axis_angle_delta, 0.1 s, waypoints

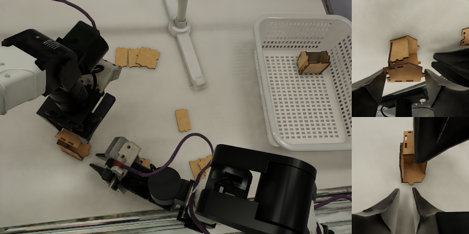R 184 113 41, 47 88 -11, 88 -47 -1, 21. L 239 156 83, 3 -3 -100, -48 -88 2, 60. Camera 21 5 719, 37 -9 -93, -2 -100 9

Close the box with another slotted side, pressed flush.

right gripper: 2.0
left position: -0.9 0.5 -0.6; rotation: 0.77 0.64 0.03 2.4; gripper: 4.9
